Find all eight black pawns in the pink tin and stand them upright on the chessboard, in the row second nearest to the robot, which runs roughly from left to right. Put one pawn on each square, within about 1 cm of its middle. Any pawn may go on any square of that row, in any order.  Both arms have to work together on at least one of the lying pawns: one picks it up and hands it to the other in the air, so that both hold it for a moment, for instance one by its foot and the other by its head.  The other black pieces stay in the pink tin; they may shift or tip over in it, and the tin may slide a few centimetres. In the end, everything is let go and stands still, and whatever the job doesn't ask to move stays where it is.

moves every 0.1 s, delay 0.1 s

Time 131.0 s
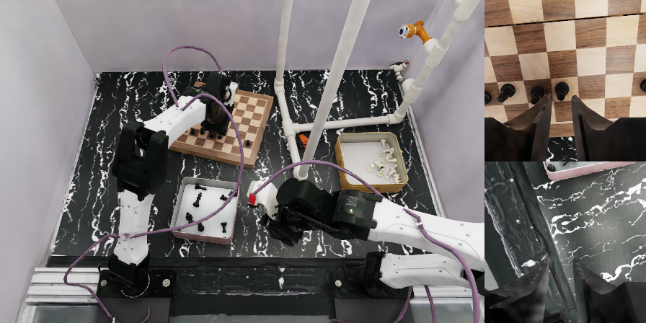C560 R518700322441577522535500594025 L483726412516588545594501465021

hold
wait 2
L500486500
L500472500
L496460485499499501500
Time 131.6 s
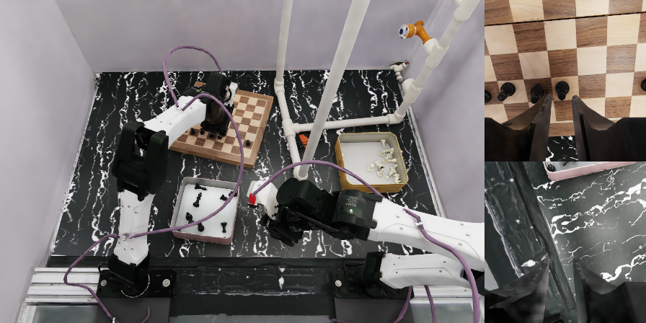C560 R518700322441577522535500594025 L482726411515589543594501466021

L493449473499499502500
L489459459498499503500
L486465452498498503500
L483477450498497503500
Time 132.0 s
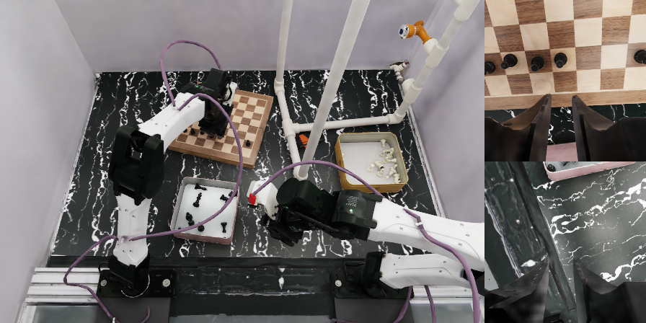C560 R518700322441577522535500594025 L481718402512591540594503466021

L486487463498497502500
L487491465497497503500
L488491465497497503500
L486491457497497504500
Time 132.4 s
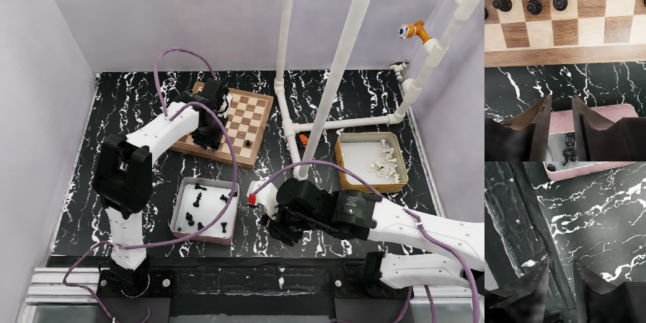C560 R518700322441577522535500594025 L477718390507594534594505467021

L488488464498497503500
L487487465498497503500
L486490465498496503500
L483494456496496505500
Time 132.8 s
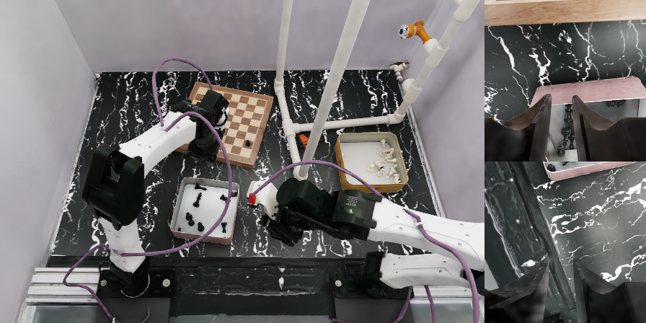C560 R518700322441577522535500594025 L473718378502595530595508468021

L486493462496497504500
L487492463497497504500
L486493463497496504500
L483496455496496505500
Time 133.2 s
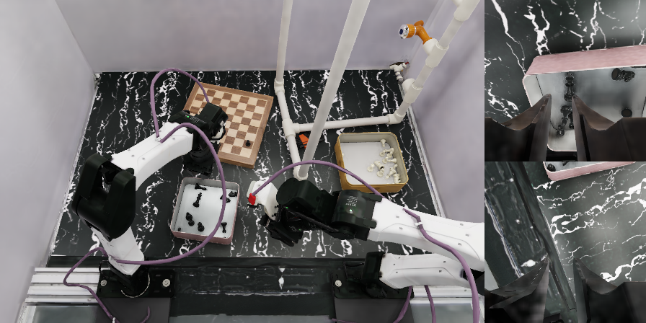C560 R518700322441577522535500594025 L470718366497597525595511470021

L486494463497497504500
L486494463497497503500
L486495466498497503500
L485497464497497503500
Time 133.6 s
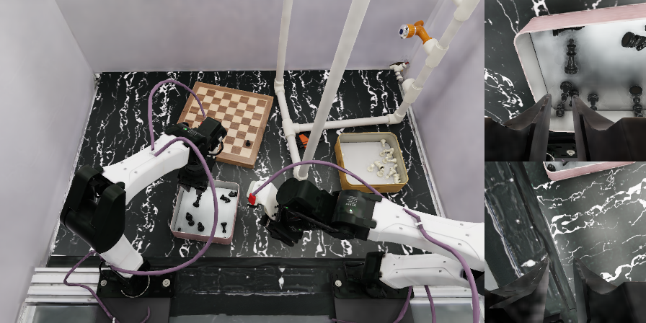C560 R518700322441577522535500594025 L466719355493598520595513470021

L487496467498497503500
L490495477499497502500
L491496481499497502500
L491497484
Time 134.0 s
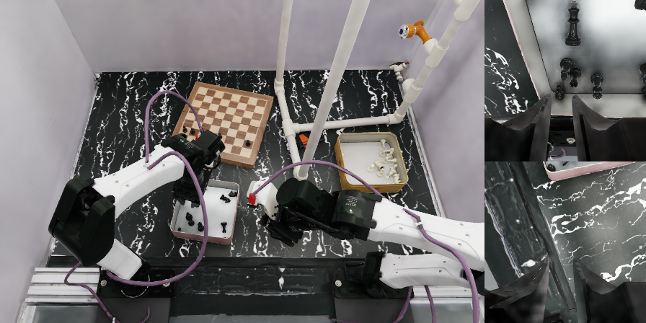C560 R518700322441577522535500594025 L464719347491598518595514471021

L491497484
L492496485
L493495487500499501500
L493496488
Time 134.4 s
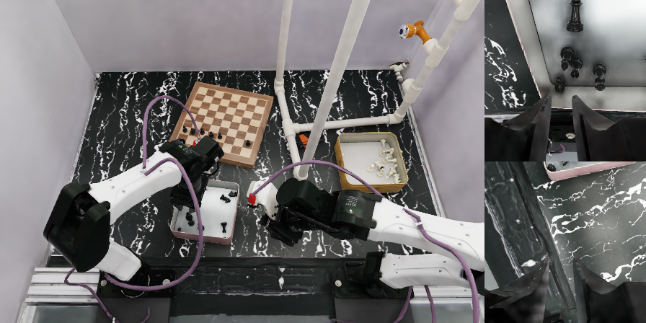C560 R518700322441577522535500594025 L463719343490598517595515472021

L492497488
L492497488
L493496491
L495495494
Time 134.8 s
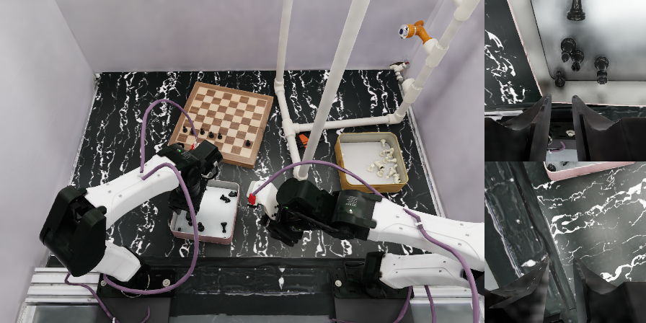C560 R518700322441577522535500594025 L462719341489598516595515472021

L495496496
L495496497
L495496497
L495496497
L496496497
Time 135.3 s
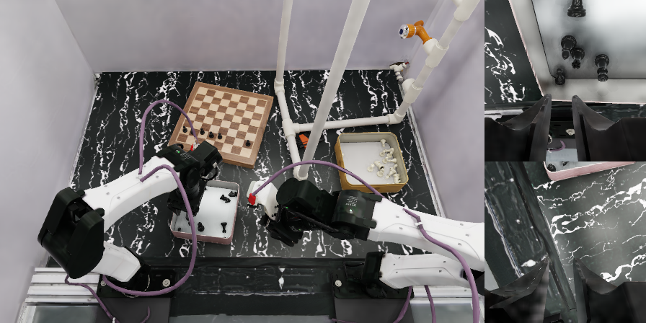C560 R518700322441577522535500594025 L461719340489598517595515472021

L497498498
L498499499
hold
hold
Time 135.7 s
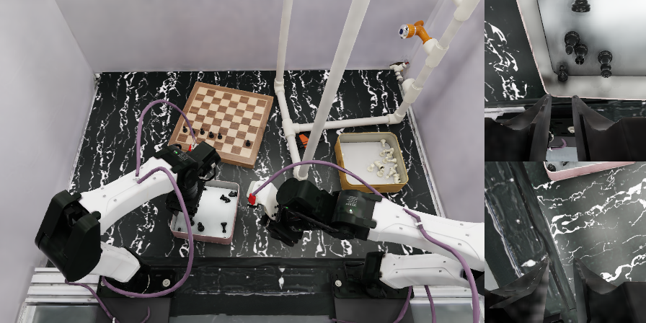C560 R518700322441577522535500594025 L460718340489598517595516473021

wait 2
L497511499499498500494
L494521497499497500494
L492530495500496500495
L495531498502495499500
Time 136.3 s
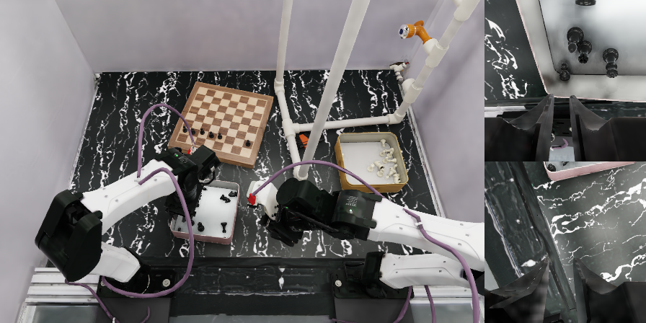C560 R518700322441577522535500594025 L458723337486598513595518473016

L499526503504495497500
L502521507505495496500
L503517509505496496500
L503515508504497497500
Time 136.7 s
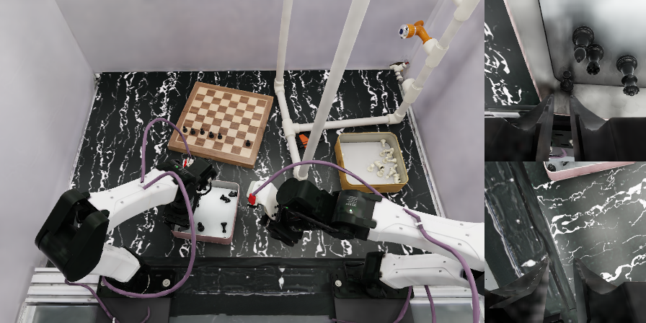C560 R518700322441577522535500594025 L456731335485598513595518476016

L503513507503498497500
L502510507503499498500
L501510506502499498500
L501510505
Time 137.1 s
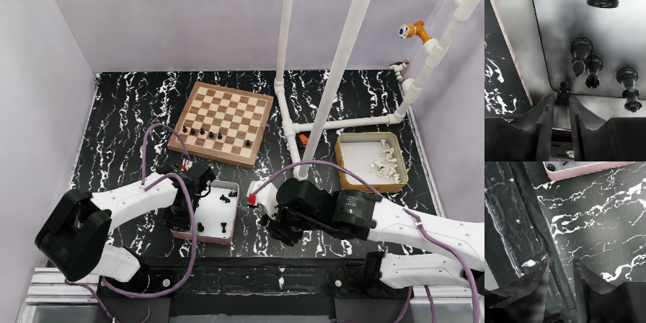C560 R518700322441577522535500594025 L456733335486598515596517477016

L500511504
L500511503
L500509503
L500506503
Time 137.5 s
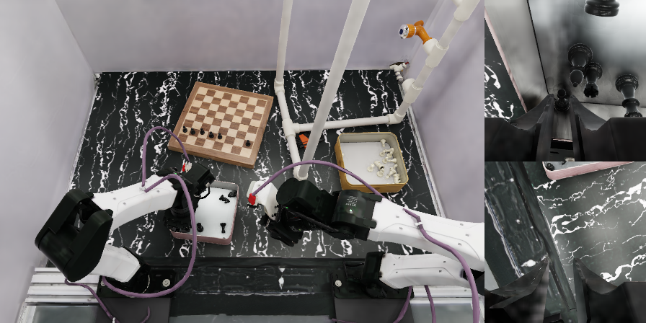C560 R518700322441577522535500594025 L456735335487598516596516478016

L501504503
L500504503
L500504503
L501504503
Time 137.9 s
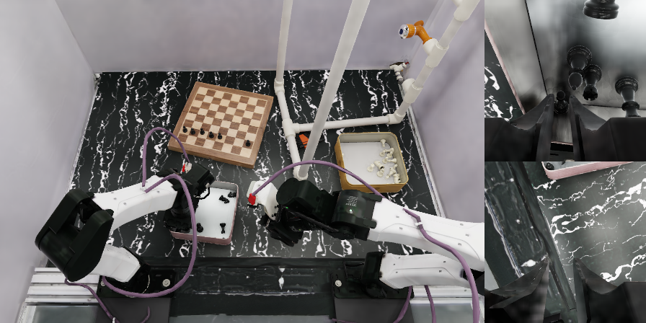C560 R518700322441577522535500594025 L456736335487598516596516478016

L501503503
L501502502
hold
hold
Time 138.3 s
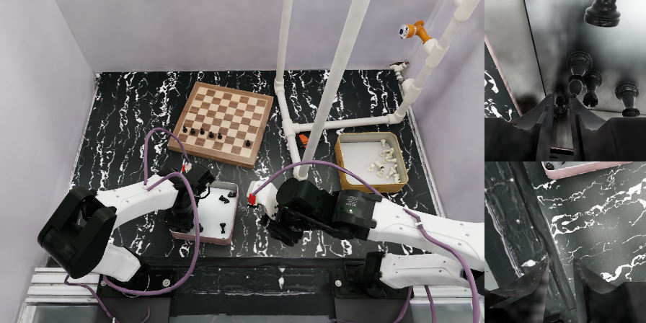C560 R518700322441577522535500594025 L456737336487598516596516479016

hold
hold
hold
L500500499500500500485
